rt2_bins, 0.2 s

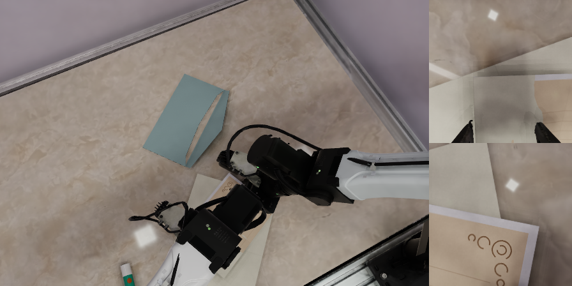R 279 -150 17, 29 40 -87, 59 -79 -16, 28. L 220 -16 34, 16 5 -99, 46 -89 3, 55. Camera 147 1 766, 32 -17 -93, -45 -90 1

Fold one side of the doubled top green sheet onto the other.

0 128 128 128 135 134 129 199 129 126 136 126 126 128 109
